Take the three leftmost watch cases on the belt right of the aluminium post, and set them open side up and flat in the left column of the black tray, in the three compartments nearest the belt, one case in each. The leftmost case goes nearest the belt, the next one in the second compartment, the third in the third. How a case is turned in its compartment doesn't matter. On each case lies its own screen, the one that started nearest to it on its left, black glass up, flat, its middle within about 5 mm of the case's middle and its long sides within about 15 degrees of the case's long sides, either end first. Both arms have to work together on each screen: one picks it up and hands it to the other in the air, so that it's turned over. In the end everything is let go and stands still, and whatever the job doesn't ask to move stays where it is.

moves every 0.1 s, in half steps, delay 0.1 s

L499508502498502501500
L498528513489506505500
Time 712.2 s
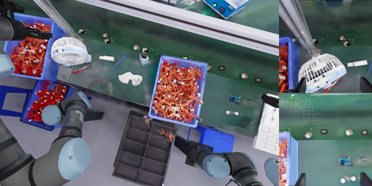C581 R639650264512588546595502470088 L385650343515588546596500471087

L498560528479512512500
L503600545467520522500
L512638561455528532500
L526674576448538544500
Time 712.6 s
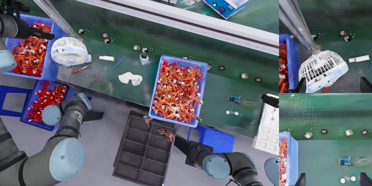C581 R639650264512588546595502470088 L384658346512592536594502465087

L547706584443546556500
L573730587444554566500
L566682568457544554500
L585690563462548561500
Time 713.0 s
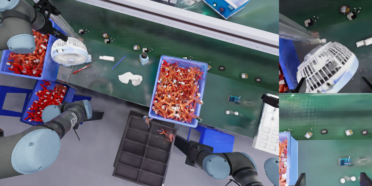C581 R639650264512588546595502470088 L390683356494599513584512446087

L601692554467552566500
L620704546471558573500
L632702537476562576500
L632686524483560572500
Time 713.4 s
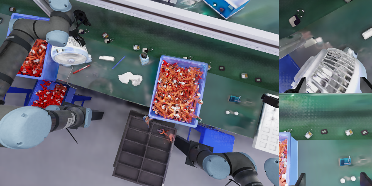C581 R639650264512588546595502470088 L402706362469595503565523427087

L620658513489552562500
L593616506494540545500
L563576502498526530500
L538544501499516517500
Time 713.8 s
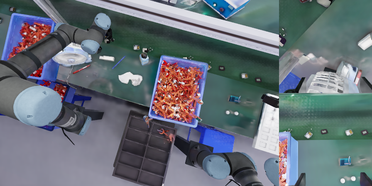C581 R639650264512588546595502470088 L415724364448585507542532415087

L521522500500508508500
L511510501499504504500
L506504500
hold
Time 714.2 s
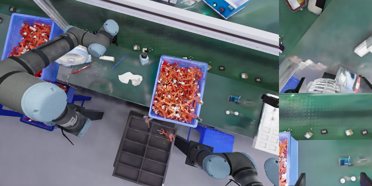C581 R639650264512588546595502470088 L417727364445583509538534414087

hold
hold
L506508515498494494500
L524526553496480480500
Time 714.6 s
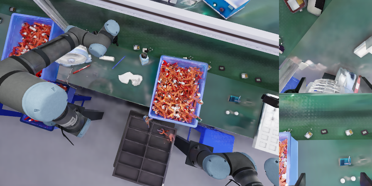C581 R639650264512588546595502470088 L418727364445583509537534414087

L546552607491460461500
L562576661486442444500
L568588699484428430500
L562588705484426430500
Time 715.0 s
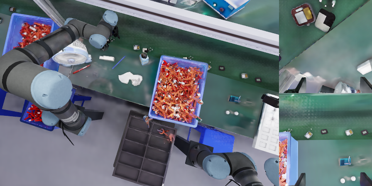C581 R639650264512588546595502470088 L424734378459591497556522420087

L547570676486438439500
L528548625490456459500
L514528577495472474500
L505514540496486487500
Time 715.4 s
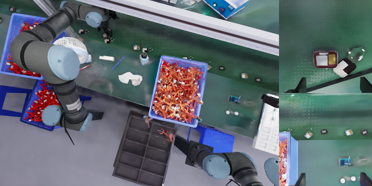C581 R639650264512588546595502470088 L430742397484597485577503436087

L502506520498492492500
L498502509
L497500505
hold
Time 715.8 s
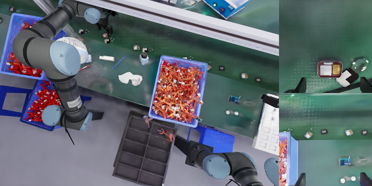C581 R639650264512588546595502470088 L430743399487598483579500439087

hold
hold
hold
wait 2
L499508498501492502480
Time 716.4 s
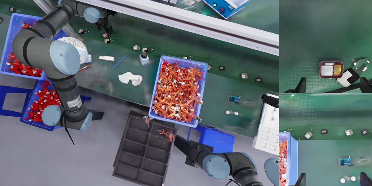C581 R639650264512588546595502470088 L430743400488598483579499439087

L499514498501484502480
L498522499501476502480
L498528499500470500490
L498536501500476500491
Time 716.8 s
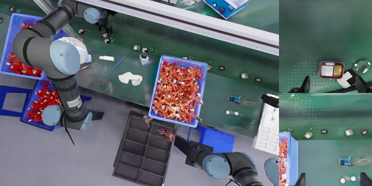C581 R639650264512588546595502470088 L429744400488598483583500444067

L498542501500482500500
L500538500500490500500
L500534500
L500528500
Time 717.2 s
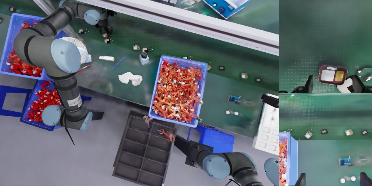C581 R639650264512588546595502470088 L429748400489598482587500450067

L500520500
L500514500
L500508500
L500506500
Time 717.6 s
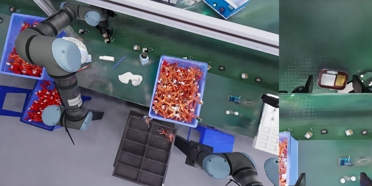C581 R639650264512588546595502470088 L429750400489598482587500451067

L500504500500500500460
L500502500500500500460
L500500500500500500460
hold
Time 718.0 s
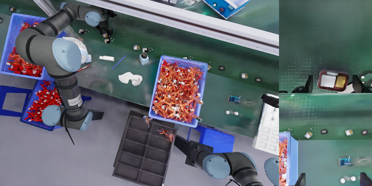C581 R639650264512588546595502470088 L429751400489598482587500451056

L500498500500500500460
L500498500500500500460
L500476500500500500460
L500456500500500500460
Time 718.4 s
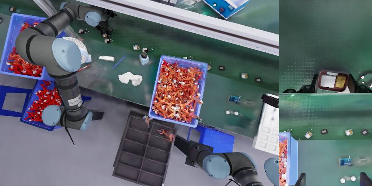C581 R639650264512588546595502470088 L429751400489598482587500451052

L500450492513500502490
L498448486528502504490
L498452471542504507490
L500452458550508508490
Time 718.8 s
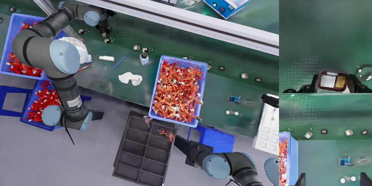C581 R639650264512588546595502470088 L429746399488599488587504451052

L505444444553512512490
L507436431556514513490
L511424418554518513490
L514416406553520516490
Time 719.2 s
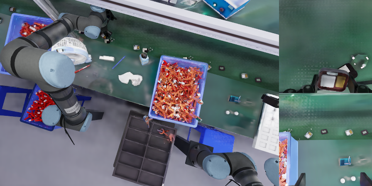C581 R639650264512588546595502470088 L429739392484598510584519449052

L517406393551524516490
L518400384547528520490
L519396378544532521490
L519396374540536522490
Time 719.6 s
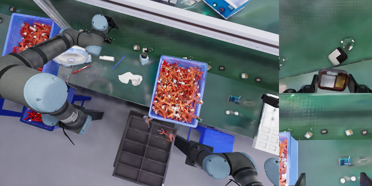C581 R639650264512588546595502470088 L431728379479592532576536447052

L520396369534538525490
L520396367531540526490
L518396368527542530490
L518398370524542531490
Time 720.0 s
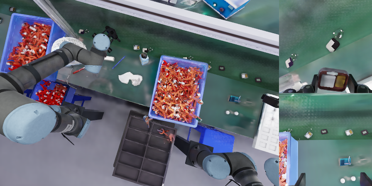C581 R639650264512588546595502470088 L434716363476584548563551441052

L515400375520544534490
L514404377518544534490
L510428407514534527490
L507450438509524518490
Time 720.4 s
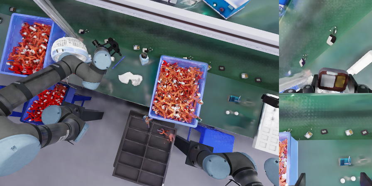C581 R639650264512588546595502470088 L436704349475576559544564437052

L504472463505514511490
L501484481502506506490
L502492491
L501496496
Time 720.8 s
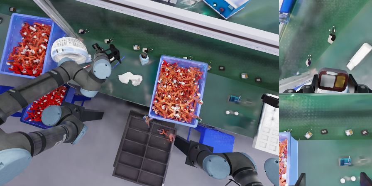C581 R639650264512588546595502470088 L436701344475574562538567436052

hold
hold
L508504491501504502490
L531518464495514506490
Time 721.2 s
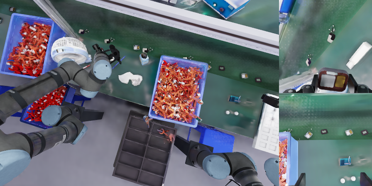C581 R639650264512588546595502470088 L436701344474574562537567436052

L560538420488530516490
L586564367481548526490
L604586313476564538490
L606602269472578548490
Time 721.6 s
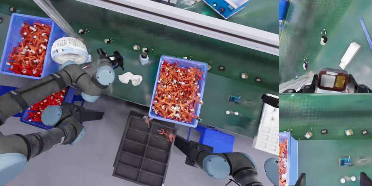C581 R639650264512588546595502470088 L444706333478575562523566428052

L578582311478562540490
L564586292479568544490
L545584283483572549490
L529586271484578553490
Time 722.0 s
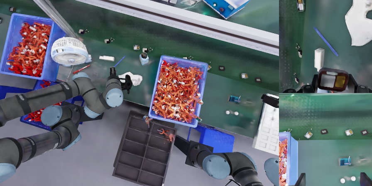C581 R639650264512588546595502470088 L455716308482578560489559420052

L512580276488578553490
L497570303491570546490
L490552351494554537490
L488536401497536524490
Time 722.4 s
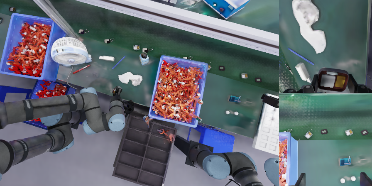C581 R639650264512588546595502470088 L457725282485577562453549427052

L490522445498520515490
L494514471498510509490
L494508487499504504490
L496506495
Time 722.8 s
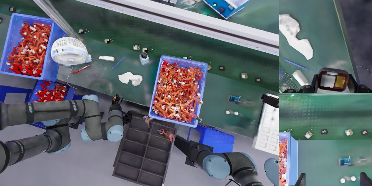C581 R639650264512588546595502470088 L456727275486577563444546431052

L498504499
L498504499
hold
hold
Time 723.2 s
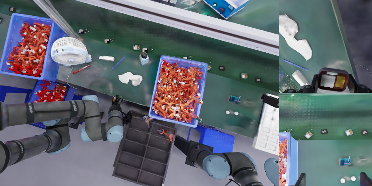C581 R639650264512588546595502470088 L455727274485577563443545431052

L505506496498502501490
L519520488493510504490
L542540473486520510490
L570564455477534515490
L597590434469550522490
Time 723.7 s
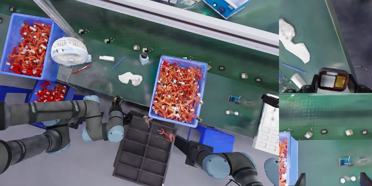C581 R639650264512588546595502470088 L458731272486578560438541433052

L617616414462562526490
L629638393456574527490
L635656377454584528490
L634670365452590527490
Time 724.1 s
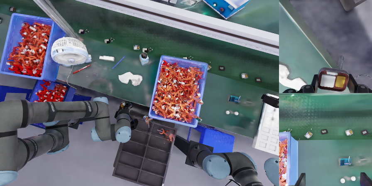C581 R639650264512588546595502470088 L471745262491586550419523446052

L625676357453594524490
L614674354456592521490
L596666359459588518490
L579650373465580514490
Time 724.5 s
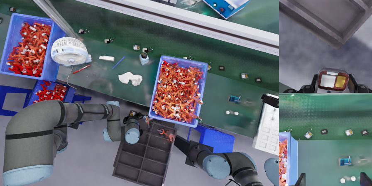C581 R639650264512588546595502470088 L486767245498594534402505479052

L562626392472568510490
L545592418479550506490
L530560447487532504490
L518532470492518500490
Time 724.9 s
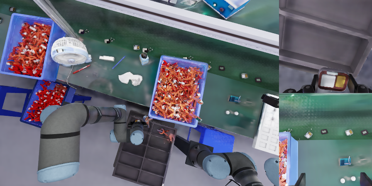C581 R639650264512588546595502470088 L492781233501597523400500505052

L512516484496510499490
L508506491
L507502496
L506500498
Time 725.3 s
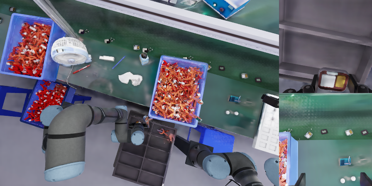C581 R639650264512588546595502470088 L493783231502598521400500509052

L504498499
hold
hold
hold
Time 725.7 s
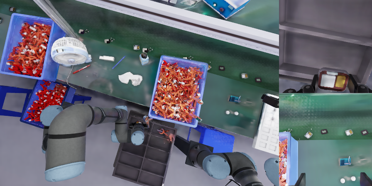C581 R639650264512588546595502470088 L494783231502598521400500509052

hold
L499510496
L495520491
L494530485
L490538480
L489542478
L491534484
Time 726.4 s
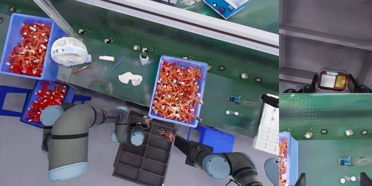C581 R639650264512588546595502470088 L493787229502598521400500509052

L493536490
L496540493
L497544497
L498548499
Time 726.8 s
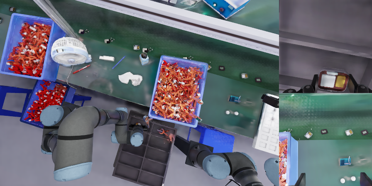C581 R639650264512588546595502470088 L493791227502598521400500509052

L498540501
L498534501
L498526501
L498518501501500502514
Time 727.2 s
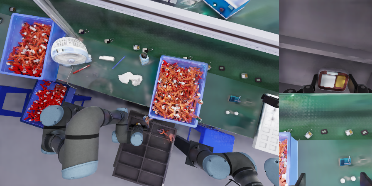C581 R639650264512588546595502470088 L493795227502598521400500509052

L498510501501500502507
L498506501501500502507
L498504501500500500507
L496504501500500500507
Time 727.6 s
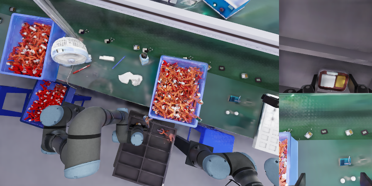C581 R639650264512588546595502470088 L493796227502598521400500509057

L496504501
hold
hold
hold
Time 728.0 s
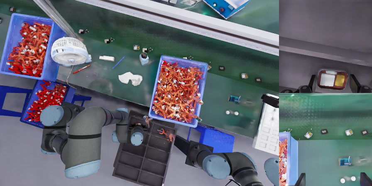C581 R639650264512588546595502470088 L492797227502598521400500509059

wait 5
L502498499
L502472499
L502446499
L502426499500500500509
L500414500500500500509
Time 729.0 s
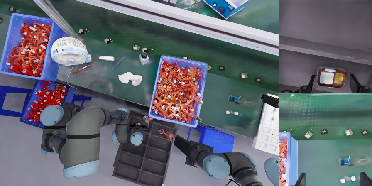C581 R639650264512588546595502470088 L492793227502598521400500509059

L485398521502498501509
L471386544506494505509
L457378567508492506500
L447372584509490508500
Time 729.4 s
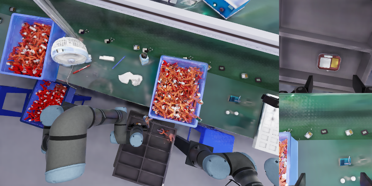C581 R639650264512588546595502470088 L491781230501598522400499508068

L441374597511490509500
L439376603513490509500
L438380610514490511500
L439382614515488510500
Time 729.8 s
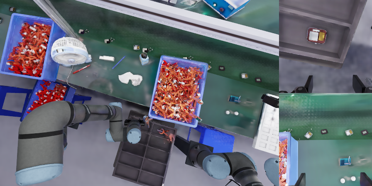C581 R639650264512588546595502470088 L484766242496596527400495504068

L441384619516488512500
L442386623516488512500
L445390624517488514500
L446390628517488514500
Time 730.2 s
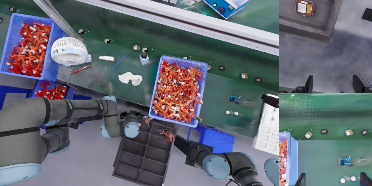C581 R639650264512588546595502470088 L477752256490594532401490498068

L448392630517486516500
L451390631519486515500
L463416600514490511500
L474442568510494507500
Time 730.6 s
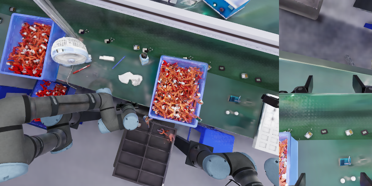C581 R639650264512588546595502470088 L471740272482591538402484492068

L486466537506496505500
L493482519
L498490509
L499494504
